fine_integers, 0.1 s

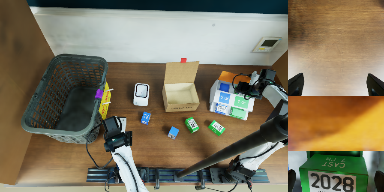R 449 -421 123, 53 -14 -84, -27 -96 -2, 94. L 166 294 104, 42 1 -91, 2 -100 0, 75. Camera -119 211 940, 54 -3 -84, 0 -100 4
44906,-42078,12270,29235,-4137,8690,9404,16614,29448,10352,-30592,-349,-6739,7549

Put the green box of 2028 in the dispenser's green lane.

45267,-41247,10706,29335,-3990,8357,9402,16606,29424,10360,-30596,-328,-6768,7560
